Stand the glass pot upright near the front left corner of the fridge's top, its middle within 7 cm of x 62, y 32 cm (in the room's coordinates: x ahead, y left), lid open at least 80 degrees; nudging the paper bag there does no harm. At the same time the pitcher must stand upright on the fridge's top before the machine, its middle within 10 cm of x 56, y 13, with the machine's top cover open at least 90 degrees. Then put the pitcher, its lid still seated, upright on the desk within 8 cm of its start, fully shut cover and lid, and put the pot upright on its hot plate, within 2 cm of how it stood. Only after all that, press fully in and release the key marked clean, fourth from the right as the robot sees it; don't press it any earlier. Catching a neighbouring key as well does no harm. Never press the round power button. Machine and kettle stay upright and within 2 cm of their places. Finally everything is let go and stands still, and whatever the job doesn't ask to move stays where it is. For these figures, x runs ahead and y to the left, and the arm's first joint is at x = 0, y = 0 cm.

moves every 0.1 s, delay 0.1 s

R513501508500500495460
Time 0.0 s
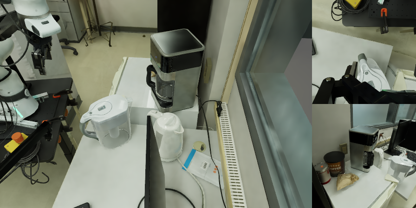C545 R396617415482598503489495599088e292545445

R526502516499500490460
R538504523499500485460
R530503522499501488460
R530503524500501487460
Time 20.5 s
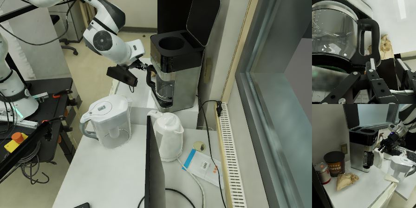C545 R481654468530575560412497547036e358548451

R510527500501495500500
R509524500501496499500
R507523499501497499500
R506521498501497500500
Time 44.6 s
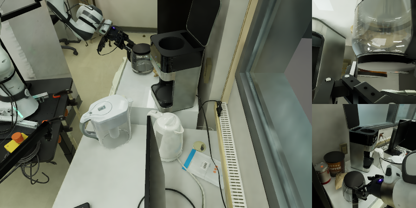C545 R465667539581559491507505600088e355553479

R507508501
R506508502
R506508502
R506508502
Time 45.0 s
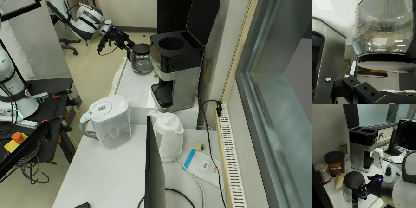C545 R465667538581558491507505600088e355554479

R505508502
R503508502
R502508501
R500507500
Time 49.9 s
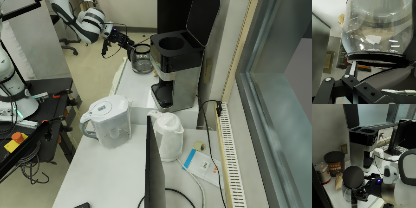C545 R469668542585552509483510598088e358555479

R503500498500479496500
R500495499502485496500
R497490500503491495500
R493485503504496496500
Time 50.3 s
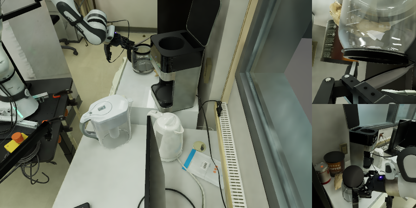C545 R471668542585547525467510594088e359555477

R490479505504498495500
R485474507503498495500e488487483
R482468509503498495500e484485481
R481463509502498496500
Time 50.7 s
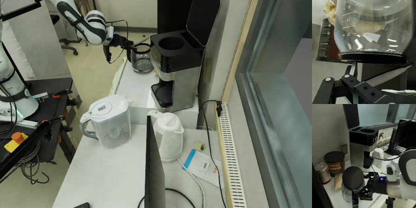C545 R468668545585545527466508594088e359554477

R483460508501498495500
R483459508500499495500
R482461509500500495500
R482464509499501496500
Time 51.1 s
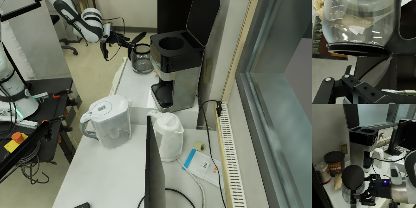C545 R463664550584544531463505593088e356552475

R481468509499501496500
R482470509499501496500
R482472509498501495500
R483474498498502495500
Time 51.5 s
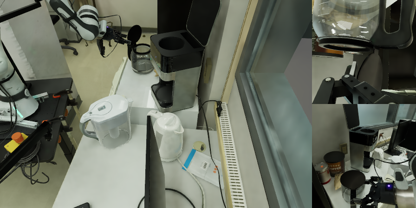C545 R458661554584544531463505593088e354551475

R482475486498502496500
R482474473498503497500
R483472467498503497500
R487470469499503497500
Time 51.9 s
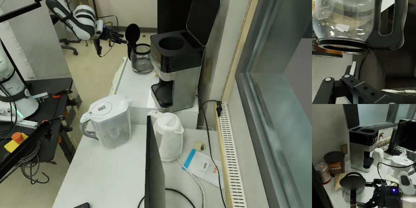C545 R453662553584545530464506593088e351550474

R490470469499504498500
R493471471499504498500
R494473473499503499500
R494474476498503499500
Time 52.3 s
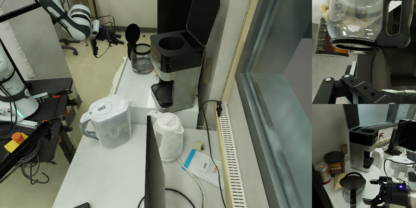C545 R451660547585545528466506594088e347547470

R494476478498502499500
R494476480498502500500
R495477481
R495477481
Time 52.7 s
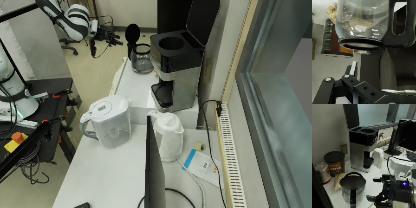C545 R449658543585546526468506594088e345545468

R496477483
R496478486
R497479489
R498480491
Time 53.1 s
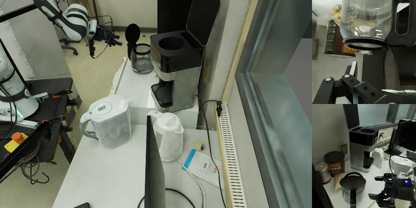C545 R449658541585546526468506595088e343545466

R499480491
R499482492
R499485494
R499491496
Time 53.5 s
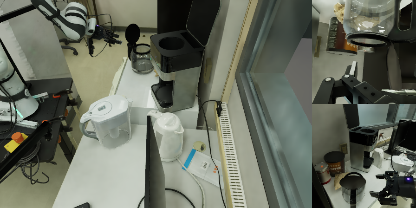C545 R449654539585546525468507595088e341544465

R499497499
hold
R501503502
R502503502
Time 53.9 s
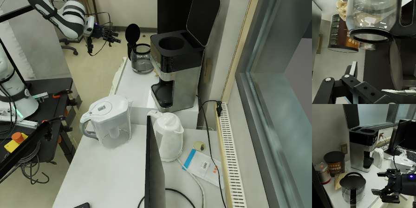C545 R448652538585545525468507595088e339543463

R502503502
R502503502
R502503502
R502503502
R502502502
R502501503
R502500503
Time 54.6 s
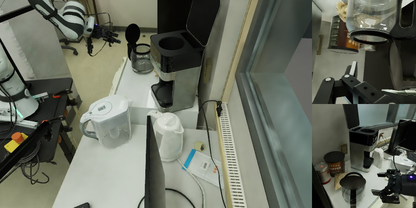C545 R448653538585546525468508595088e340543463

R502499503
R502499503
R502499502
R501499502
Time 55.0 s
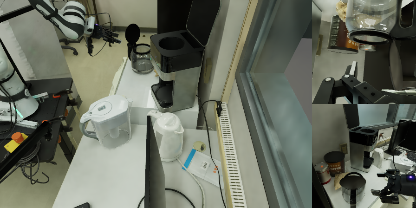C545 R448653538585546525468508595088e340543463

hold
hold
hold
hold
R494508488492500502460
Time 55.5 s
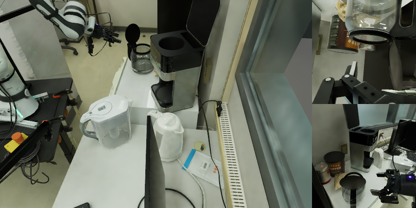C545 R449653539585546525469507595088e340543464

R489515476485499504460
R489515476486499504460
R485518468483498506466
R482520462480497507476
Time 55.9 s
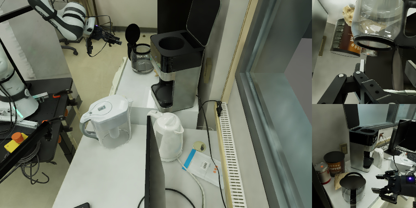C545 R447656535584550520468517593061e340543463

R478522455477496508486
R476521451476496509500
R480512462483497506500
R479510462483496507500
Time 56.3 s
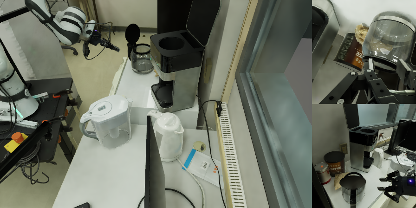C545 R444664525580559510464534587041e340543462

R478511460482495507500
R480508465485496507500
R479510461484496508500
R477512458483495509500
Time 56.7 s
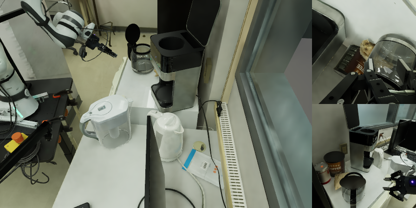C545 R440669516575566501458547577041e339542460

R480509464486495507500
R479510461485495508500
R478510458483494509500
R481507466487496507500
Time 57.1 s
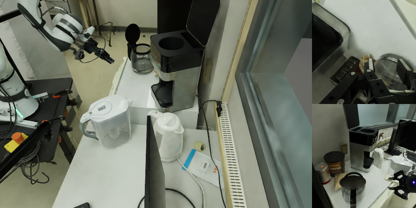C545 R436673508571570494451555568041e338542459

R479507463486495508500
R478508459484494509500
R481506464487496507500
R480506460485495508500
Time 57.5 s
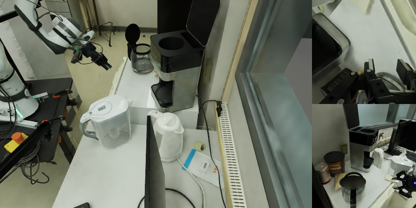C545 R432678499565574487443560556041e338542458

R479507456483495509500
R482504463486496507500
R480504460485495508500
R479505456484494509500
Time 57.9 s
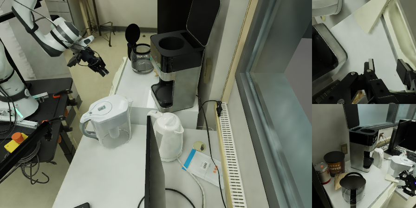C545 R428682489559577477435563542041e337542456

R482502463487496508500
R480502459486496509500
R479502456484495510500
R482500464488496508500
